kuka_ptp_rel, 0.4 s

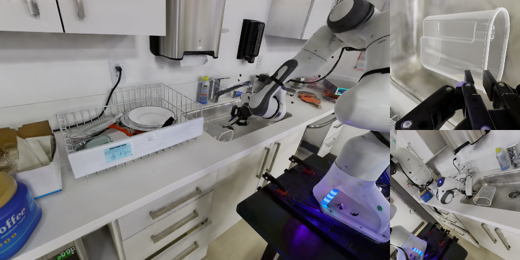R joints -50 41 33 -139 -6 204 -125, 588 -103 761, 59 10 -80, -79 -13 -60, 20. Camera -39 691 1252, 67 -55 -50, -60 -79 7

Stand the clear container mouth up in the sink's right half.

PTP_REL {A1 2.97, A2 4.80, A3 -2.20, A4 3.83, A5 0.69, A6 1.30, A7 -1.38}
GRIP(58.5)
